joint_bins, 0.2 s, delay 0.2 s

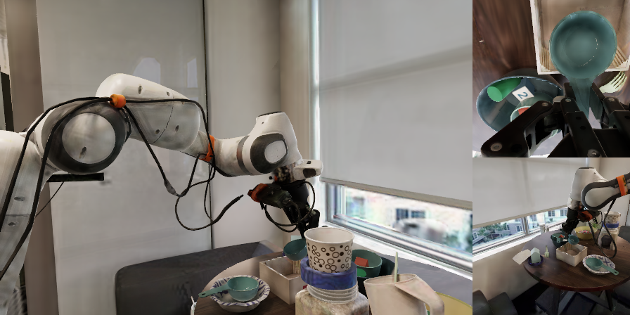R joints 9 15 2 -94 -8 127 17, 707 124 139, 32 -2 -95, 2 100 -2, 22. Camera 162 -555 412, 44 89 -7, 89 -45 -2

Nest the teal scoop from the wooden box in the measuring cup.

132 121 126 120 124 123 160 0
